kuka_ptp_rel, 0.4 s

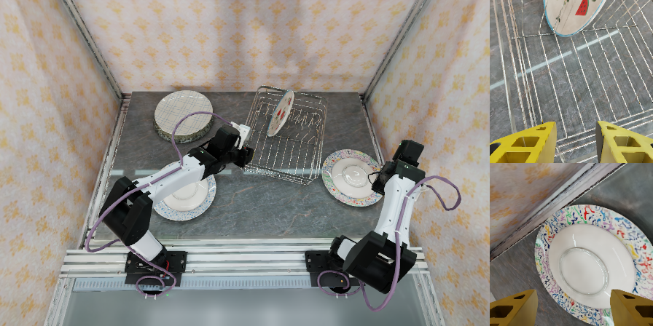R joints -32 66 58 -53 6 90, 229 -463 168, 34 -34 -88, -76 45 -47, 48. L joints -37 93 66 -13 3 -14, 349 -1 161, 55 -53 -65, -53 -82 22, 26. Camera -153 21 971, 49 -2 -87, -1 -100 2

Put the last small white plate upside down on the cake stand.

R: PTP_REL {A1 0.23, A2 -0.04, A3 -0.06, A4 -0.10, A5 0.10, A6 0.24}
R: GRIP(49.7)
L: PTP_REL {A1 -4.12, A2 15.75, A3 19.27, A4 0.32, A5 -2.95, A6 12.13}
L: GRIP(26.3)
